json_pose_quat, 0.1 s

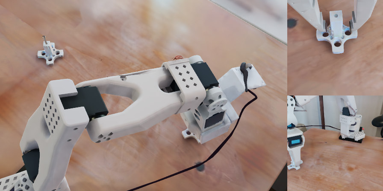R 226 -102 21, 7 -4 -100, 43 90 0, 23. Camera 8 -184 553, 35 29 -89, 64 -77 0
{"arm": {"position": [0.226, -0.102, 0.021], "rotation": [0.040, 0.221, 0.974, -0.011], "gripper": 0.023}}

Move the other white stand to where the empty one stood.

{"arm": {"position": [0.226, -0.103, 0.028], "rotation": [0.030, 0.221, 0.975, -0.009], "gripper": 0.024}}
